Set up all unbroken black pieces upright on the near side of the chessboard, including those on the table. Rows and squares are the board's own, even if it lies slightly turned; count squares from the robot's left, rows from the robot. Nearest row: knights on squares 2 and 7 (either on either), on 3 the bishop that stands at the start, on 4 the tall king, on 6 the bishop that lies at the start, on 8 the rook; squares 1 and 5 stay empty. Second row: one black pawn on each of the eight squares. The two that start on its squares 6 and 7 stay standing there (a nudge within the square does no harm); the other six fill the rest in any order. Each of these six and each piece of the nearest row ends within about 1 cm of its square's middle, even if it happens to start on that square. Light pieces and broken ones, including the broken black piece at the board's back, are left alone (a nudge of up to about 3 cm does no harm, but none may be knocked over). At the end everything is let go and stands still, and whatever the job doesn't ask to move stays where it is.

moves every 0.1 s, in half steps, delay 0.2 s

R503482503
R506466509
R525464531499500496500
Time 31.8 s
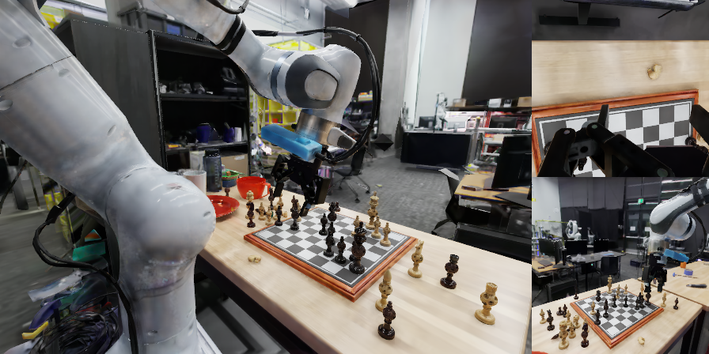C514 R513554391470595507439476575084e440454319

R541468553499500493500
R538478555497500494500
R546498567496500493460
R556512577494500489460
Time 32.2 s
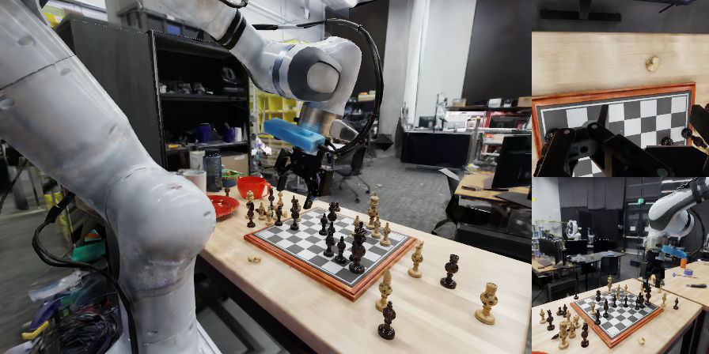C514 R516550394473596507438477575084e441453321

R563520584496502487460
R567524588494502486468
R570526588494502486478
R570524585493500484488
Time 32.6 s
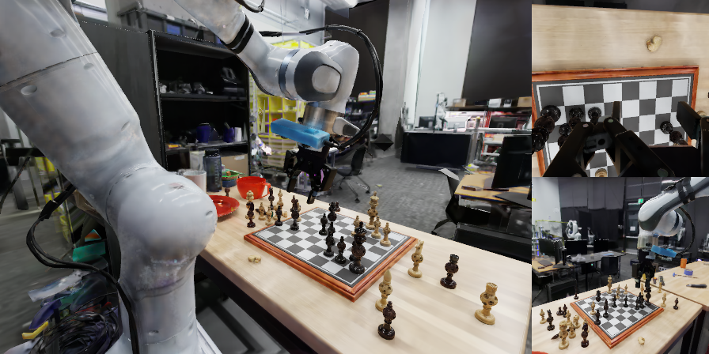C514 R522551404478597506436481574056e447451327

R573526585494500483500
R573526585493500482500
R572526584493500482500
R570530582493500482500
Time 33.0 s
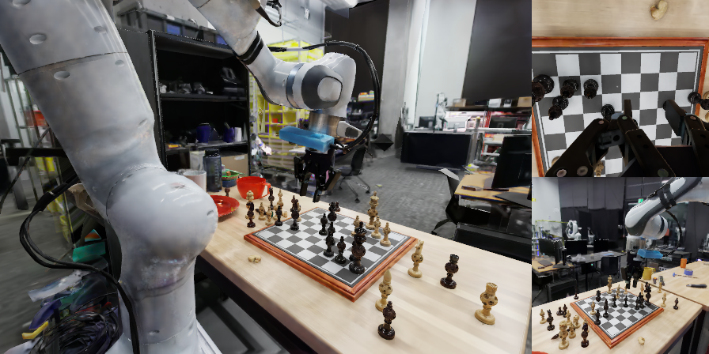C514 R530555415485599504434487574039e456449336

R566534578494500483500
R560534570496502484500
R551528557496502487500
R539528540496502490500
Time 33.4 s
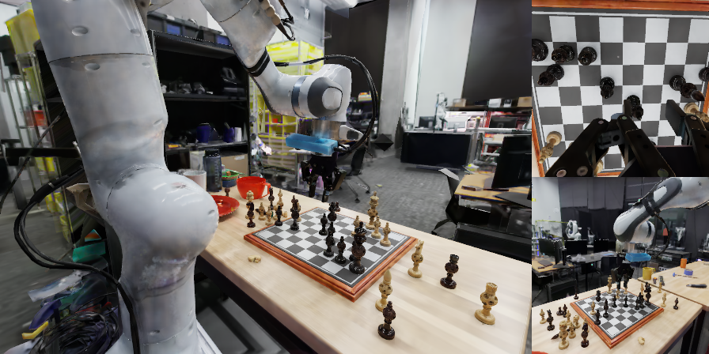C514 R539560425493600502433493574039e464450345

R528528528497502491500
R523528520497502491500
R517524517499502493500
R514520514499502493500
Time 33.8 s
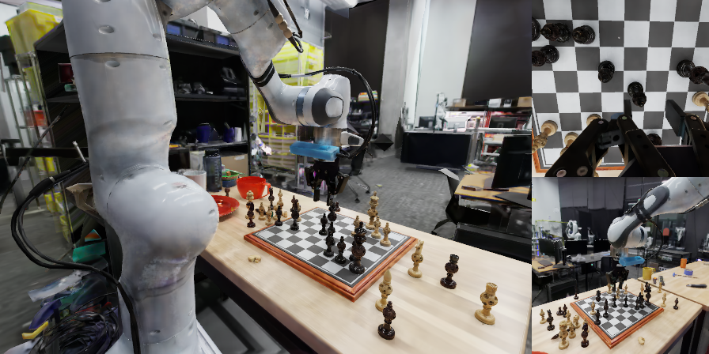C514 R543565430496600501433497574039e469451351

R513518513499502493500
R513518513499502493500
R511518511499500493500
R510516510500500494500
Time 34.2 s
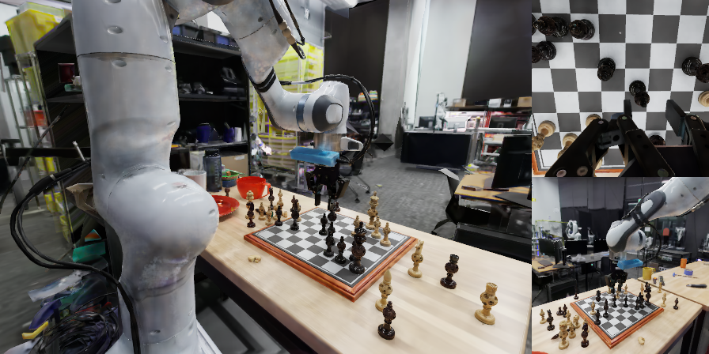C514 R544568431497600500433498574039e471451353

R508510509
R507504507
R507502507
R506500506
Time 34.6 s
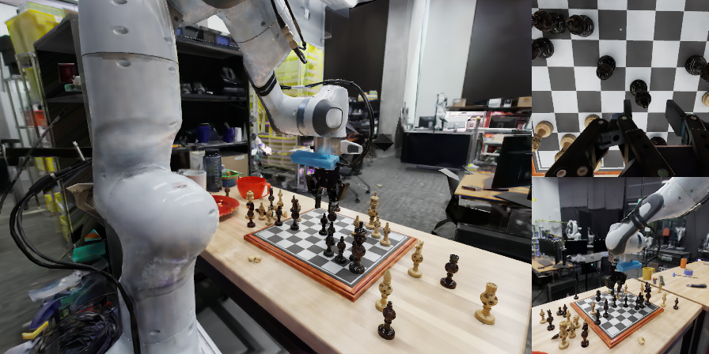C514 R544570432498600500432499574039e472452355

R504500504
hold
hold
hold
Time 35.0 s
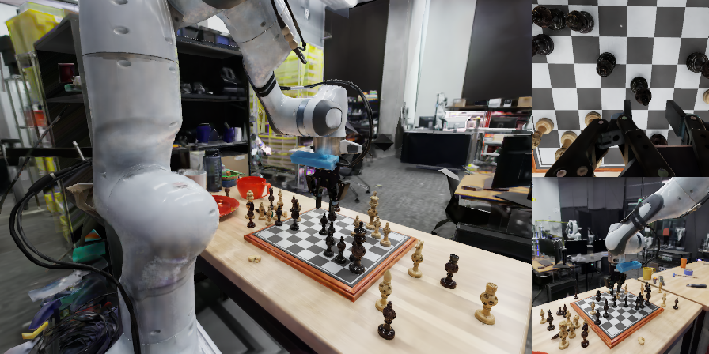C514 R545570433499600500432500574039e472452355

hold
hold
R500526500
R500550500
R499564499
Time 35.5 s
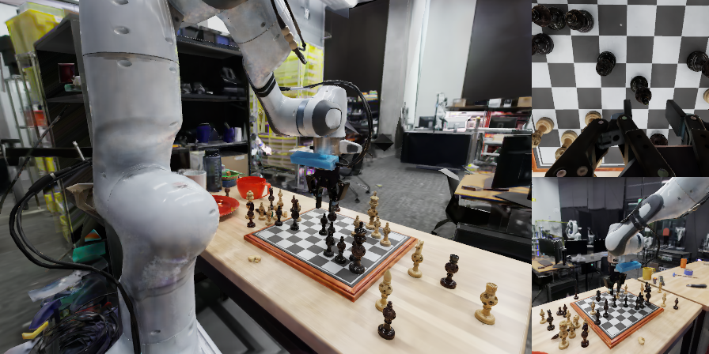C514 R545570433500600500433500574039e472452355

R499566499
R499548499
R500530500
R500514500
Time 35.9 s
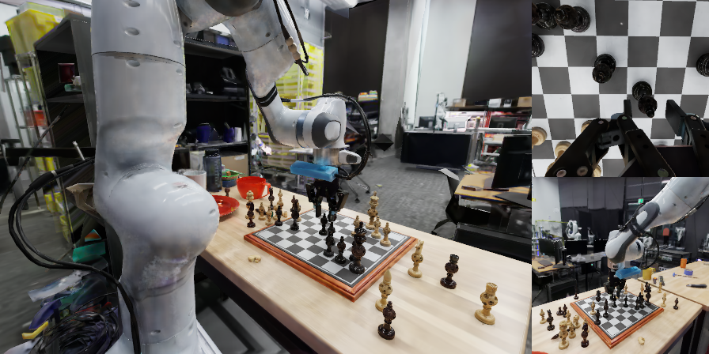C514 R545579433500600500433500574039e475453358

hold
hold
hold
R499498499500500500490
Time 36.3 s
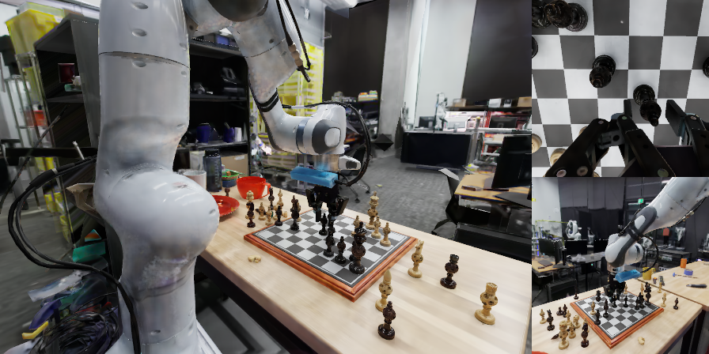C514 R546582433500600500433500574039e477454360

R499500499500500500490
R499500499500500500464
R499500499500500500472
R497482497500500500473
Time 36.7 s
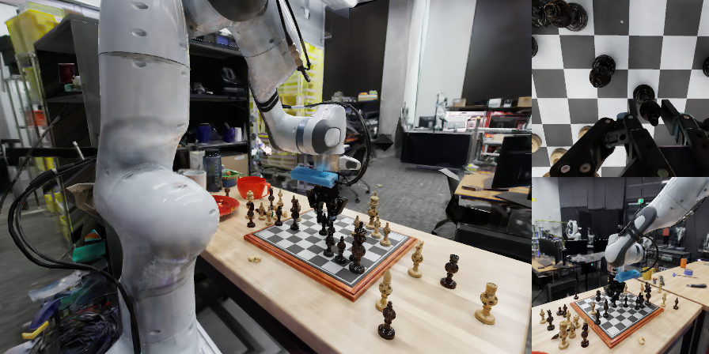C514 R546582433500600500433500574028e477454359

R494464497500500500479
R468444487500500500479
R441428477500500500479
R415430466
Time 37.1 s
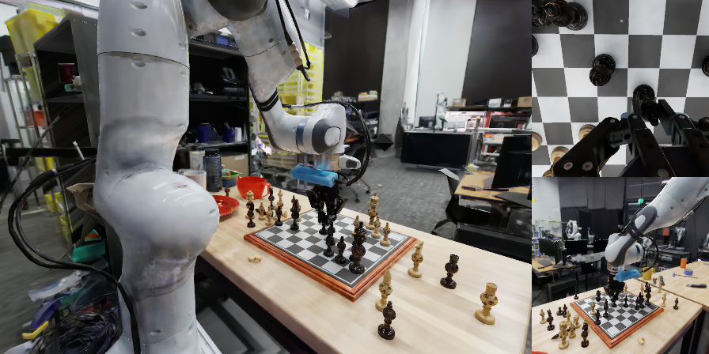C514 R546580433500600500433500574022e475454358

R400436456
R403450453
R407466451
R417478456
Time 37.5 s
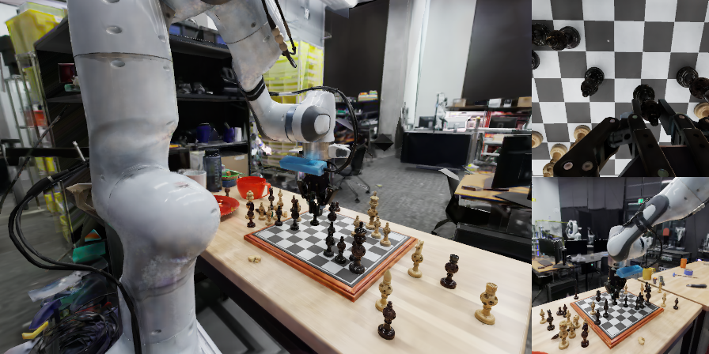C514 R537572432501600501432500574022e468451352

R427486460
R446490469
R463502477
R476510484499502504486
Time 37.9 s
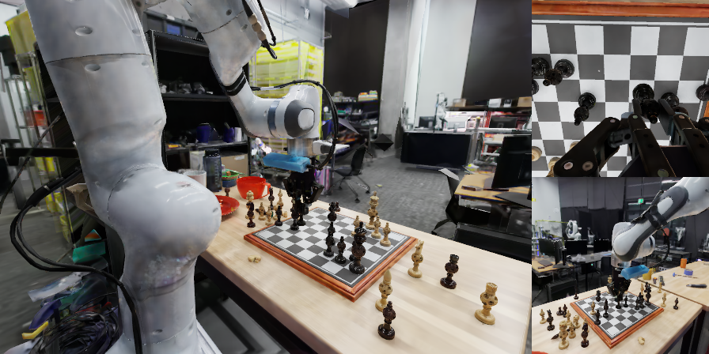C514 R526570427502600501432501574018e460449344

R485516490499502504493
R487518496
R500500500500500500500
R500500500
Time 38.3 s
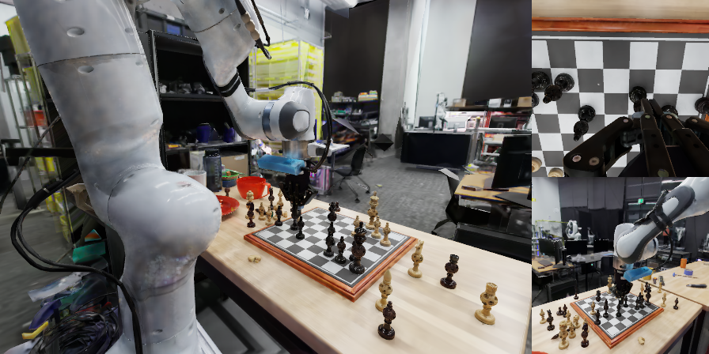C514 R523572425501600499432501574001e458449342

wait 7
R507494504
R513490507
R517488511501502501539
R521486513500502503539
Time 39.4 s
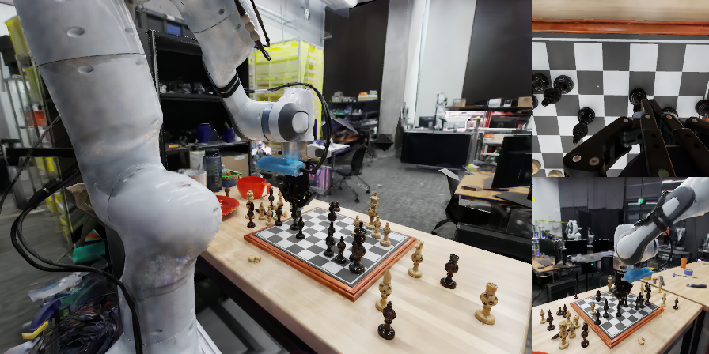C514 R523572425501600500432501574001e458449342

R521488513500502503536
R518492510499502504526
R513498507497500506517
R508502503497500506508
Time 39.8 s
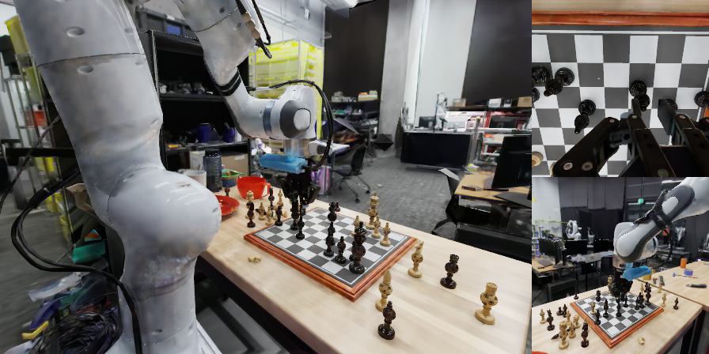C514 R525570426502600501433501574027e459449342

R507502501497500506500
R506502500497500506500
R506500500497500506500
R503502500497500506500
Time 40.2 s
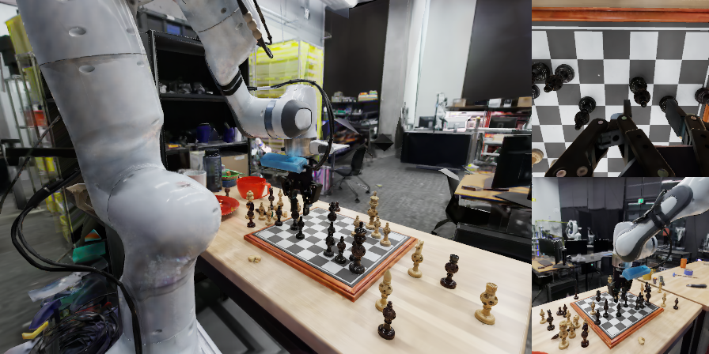C514 R526570427502600501433501574039e459449343

hold
hold
hold
hold
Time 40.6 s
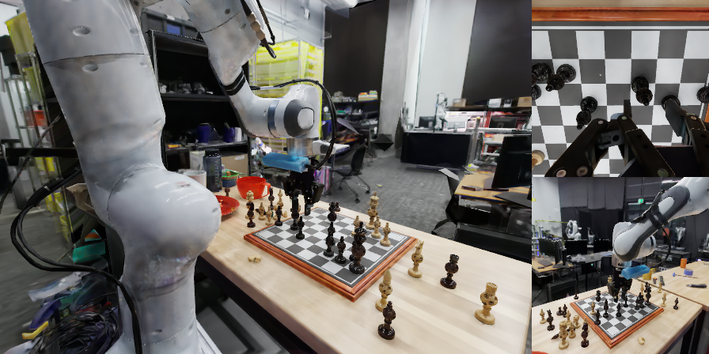C514 R527570427501600500433501575039e460449344

hold
hold
hold
hold
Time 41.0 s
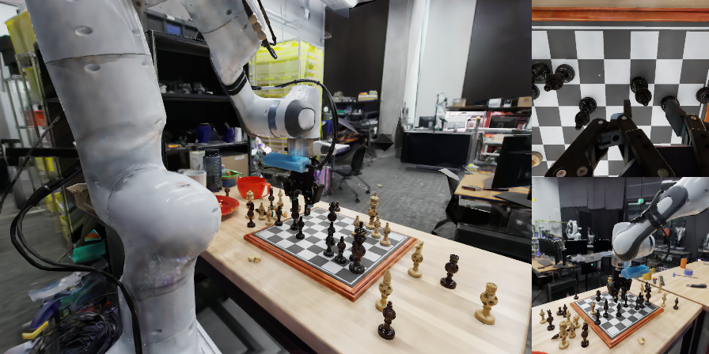C514 R526570427500600500433500574039e461449345

R500522500
R501546501
R503560503
R504568504
R504558504
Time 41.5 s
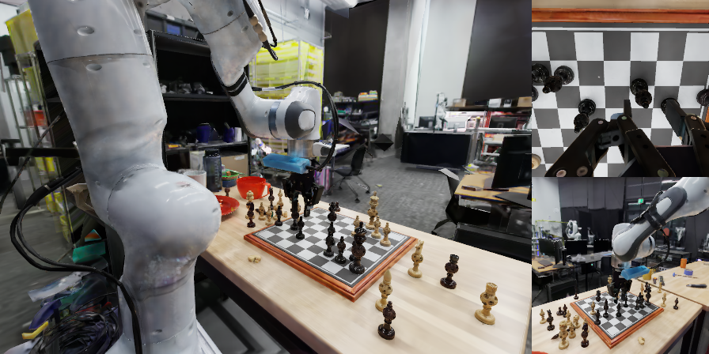C514 R526572427499600499433500574039e462450346

R504542504
R504526504
R504514504504500496500
R503508503504500496500
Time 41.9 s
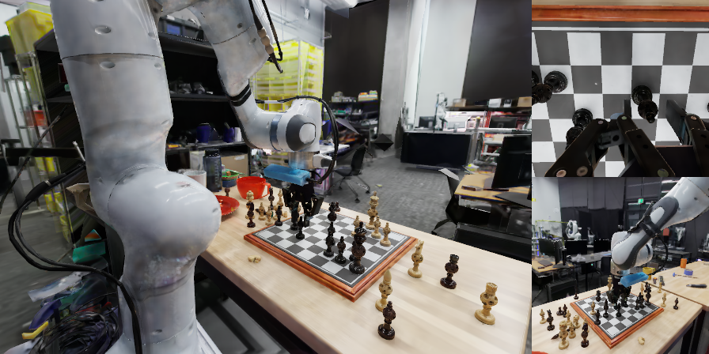C514 R526579427498600498433500574039e465450350

R504508501504500496500
R504508501504500496490
R503508503504500496490
R501508501503500494463
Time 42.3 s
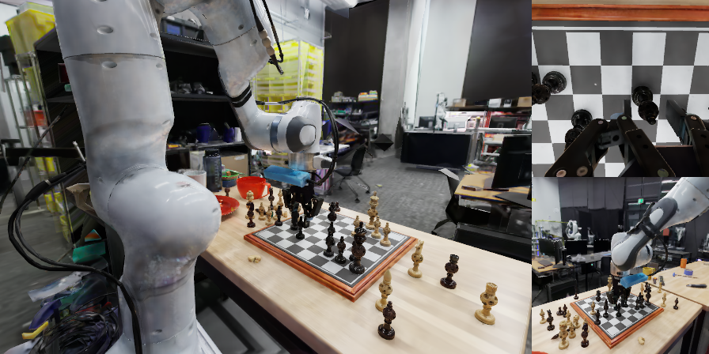C514 R526580427498600498433500574038e466450350

R500506500501500496471
R499486499500500497473
R499466499499500499479
R492438494499500499479
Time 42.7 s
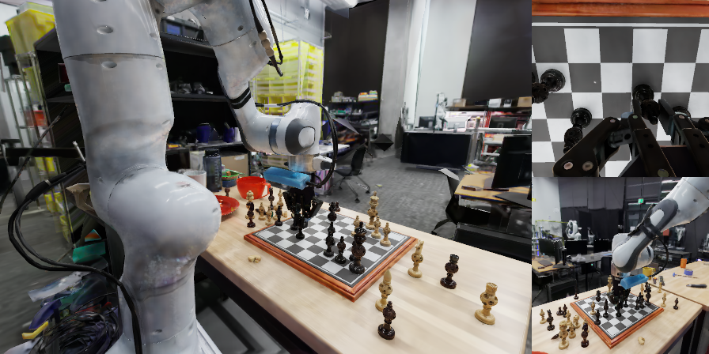C514 R527581427500600500433500574021e465450350

R485410490499500499479
R472414483
R463428480
R463464483
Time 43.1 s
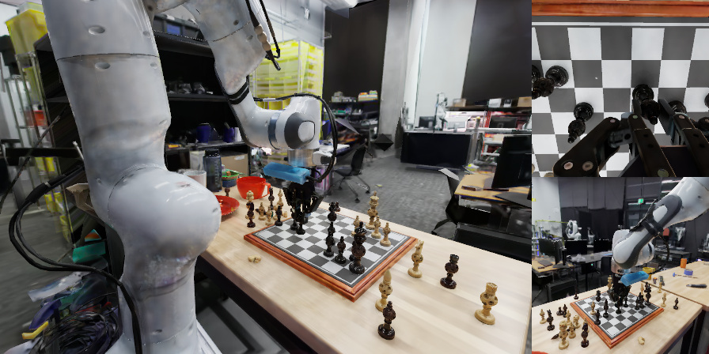C514 R527576427500600501433500574021e463450347

R468496484
R475514489
R482518493
R487516499
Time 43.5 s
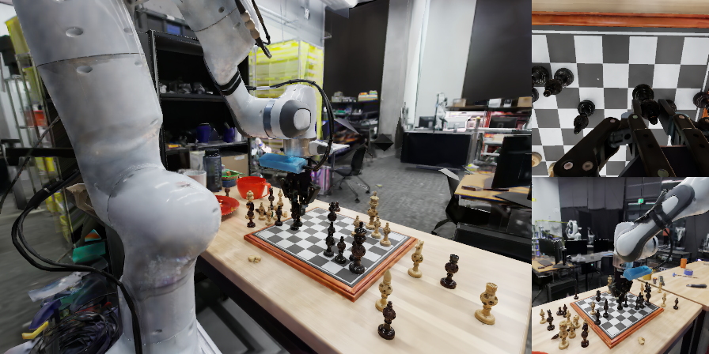C514 R524571425501600501432500573021e458449342

R490516504
R491518506
R493518507
R493512507
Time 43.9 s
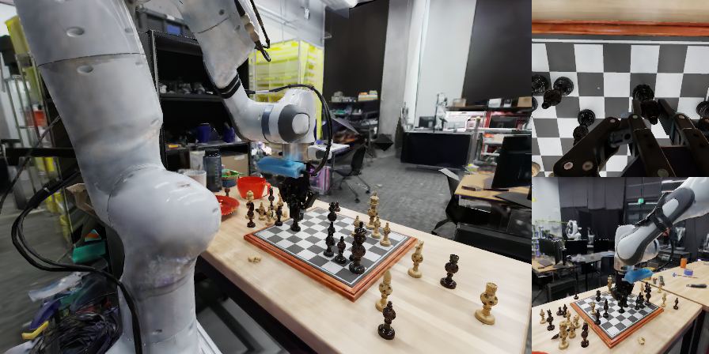C514 R523573424500600500432500573021e459449342

R494506508
R494502508
R494500508
R494498508
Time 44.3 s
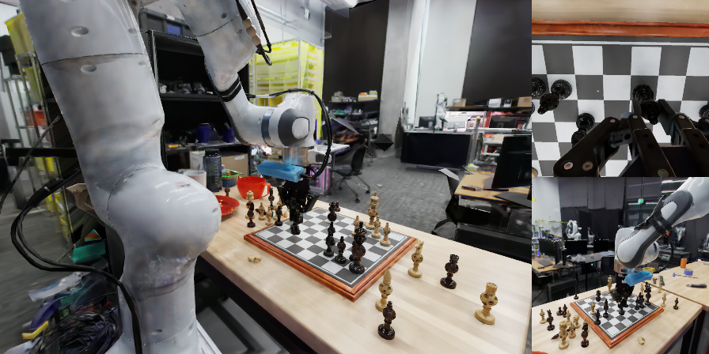C514 R523575424500600500432500573021e459449343

R494498508
R494498508
R496498507
R497498506
hold
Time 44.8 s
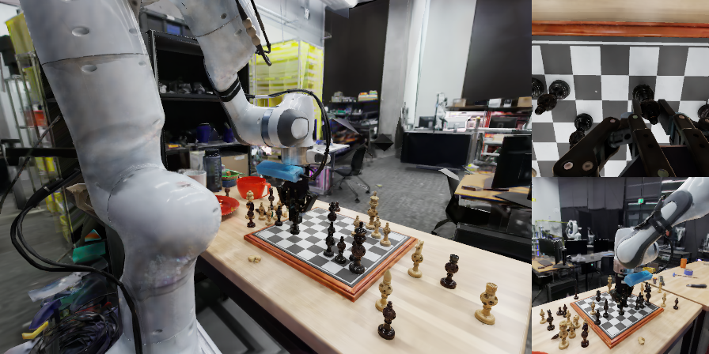C514 R522575424500600500432500574021e459449344

hold
hold
hold
hold
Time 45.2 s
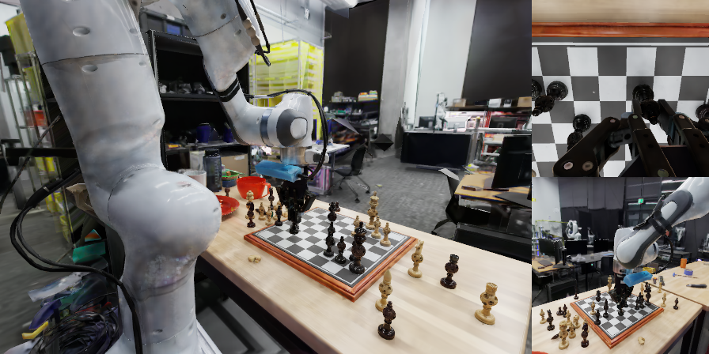C514 R521575425500600500433500574021e459449344

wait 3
R503516500
R506532503
R506534503
R506532503
R504522501
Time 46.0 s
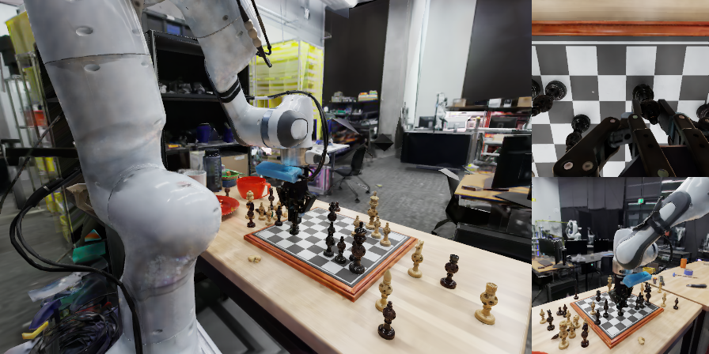C514 R522577425500600500433500574021e460449345

R504510501
R506504500
R504500499
R504500499
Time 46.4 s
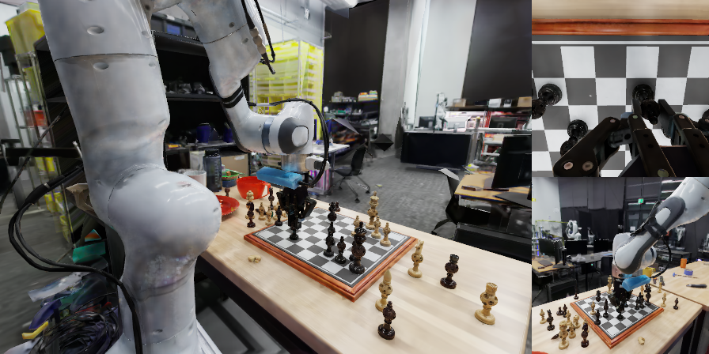C514 R522580426499600499433500574021e463450347

R504502499
R504504499501498499514
R503506497501498499513
R501486496500498500513
R500466494500498500506
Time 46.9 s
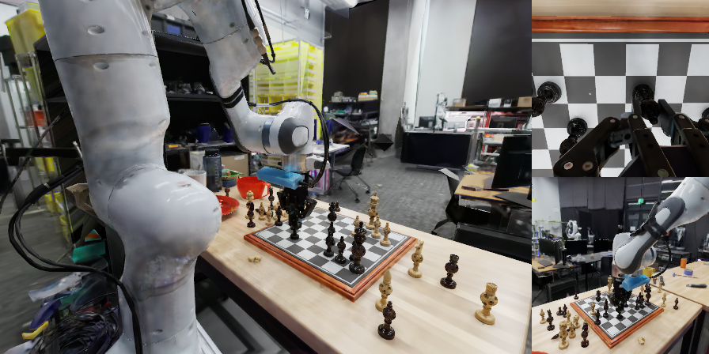C514 R522580426500600500433500574025e463450347

R501430507
R500398517
R501382541499498501509
R498378564499498501509
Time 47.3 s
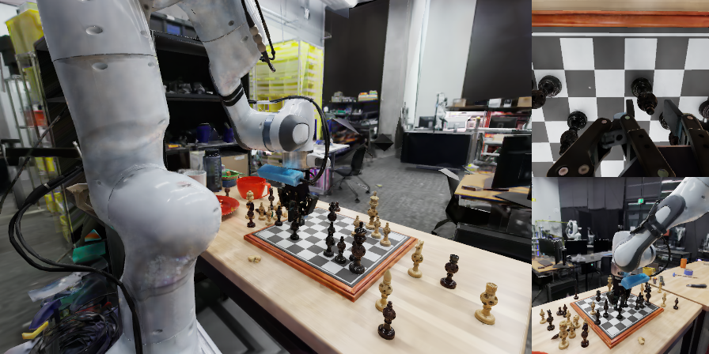C514 R523577428501600501433500574034e462450347

R495406569497500503507
R494438562
R495466549494500506500
R496498530494500506500
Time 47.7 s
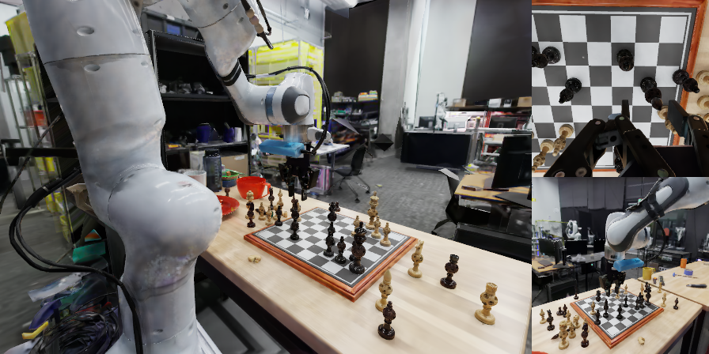C514 R525560437502600502433500574043e460449345

R497518517493500504500
R494526506493500504500
R494524503494500503500
R497520503
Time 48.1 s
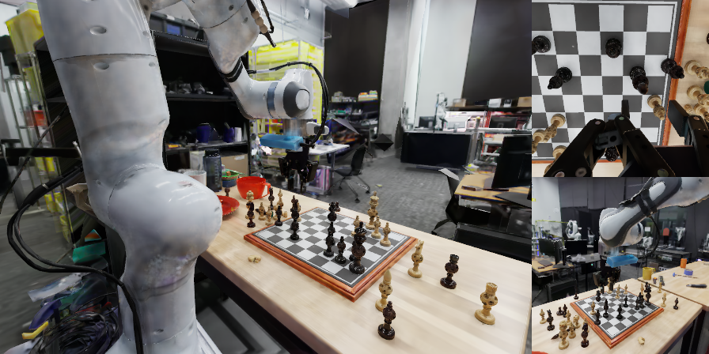C514 R525559442501600502433500574044e462450348

R499518504
R499518504
R499516504
R499512504
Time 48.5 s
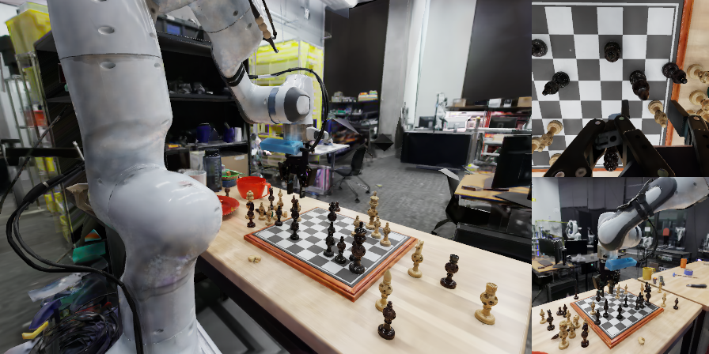C514 R524562442500600500433500574044e463450350

R499508501
hold
hold
hold
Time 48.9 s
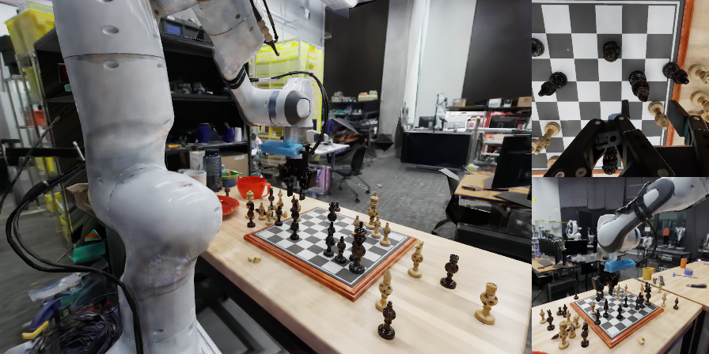C514 R524564442500600500433500574044e464450351

hold
R499514499
R497528497
R497556497
R497578494
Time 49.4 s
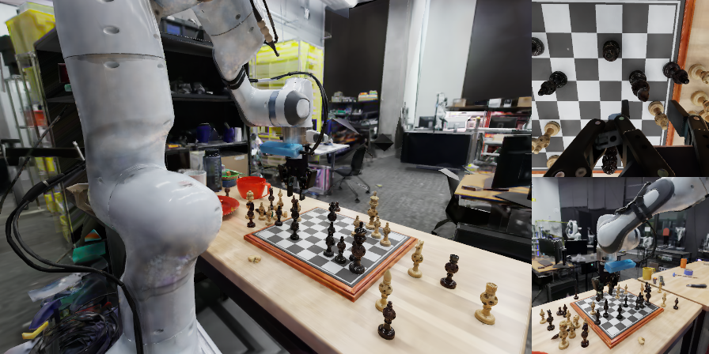C514 R524564443500600500433500574044e465450351

R497580494
R497574494
R499550496
R499532496
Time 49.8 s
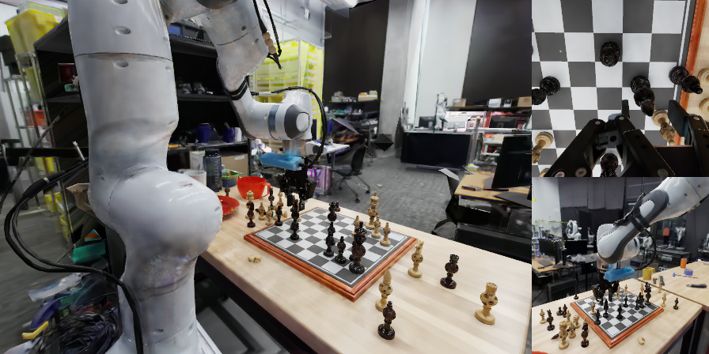C514 R524574443500600500433500574044e467451355

R499514496
R497506494
R497502494
R497502494
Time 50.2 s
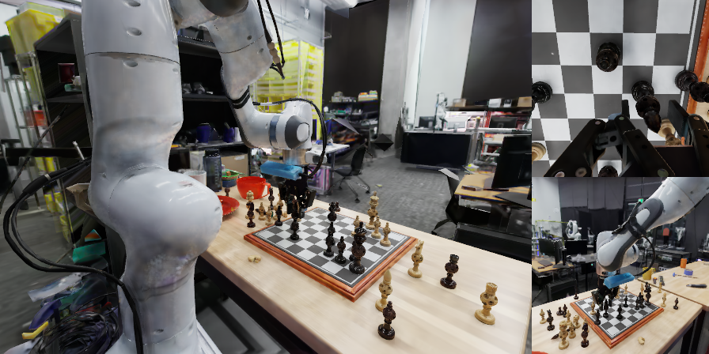C514 R524579443500600500433500574044e470452358

R497502494500500500490
R497502494500500500490
R497502494500500500460
R497502494500500500467
R499478496500500500470
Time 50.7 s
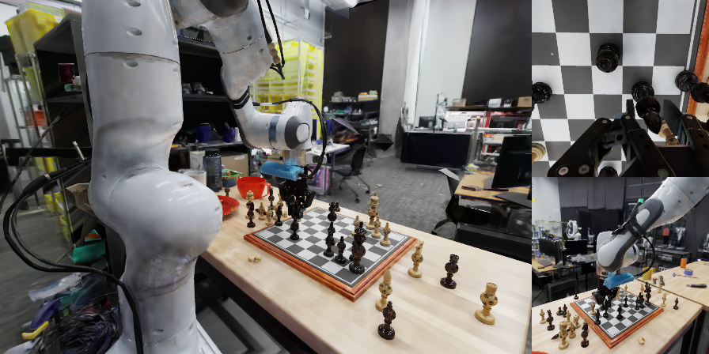C514 R524580443500600500433500574032e470452358

R499454496500500500475
R496414490500500500475
R493380482499500501475
R479372450
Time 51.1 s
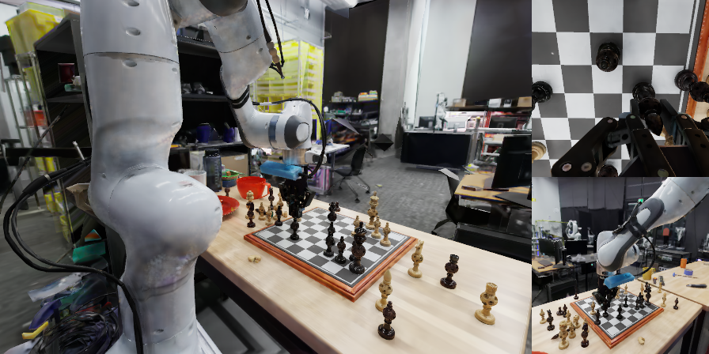C514 R524578443501600500433500574025e468452356

R467378423
R457414402
R451446391
R448472391
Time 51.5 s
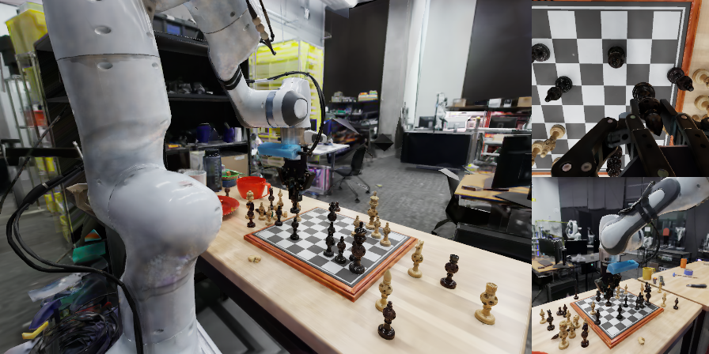C514 R523563438502600500433502574025e461450347

R450506401501496507490
R455528415501496507490
R465530436503496506490
R478536463504496504490
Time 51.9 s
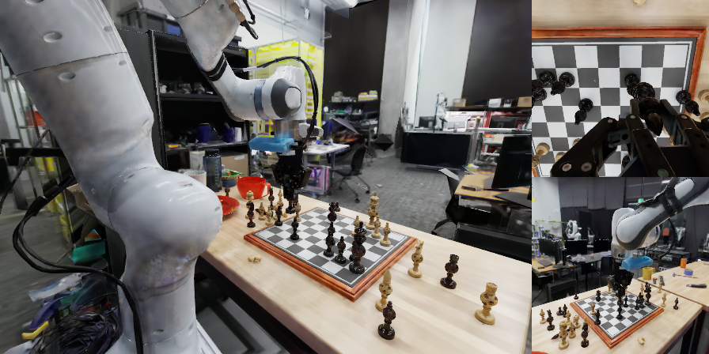C514 R518560425503600498434503575025e452449335

R489536483507496504490
R494536494506496506490
R499534499506496506490
R500530503504496504490
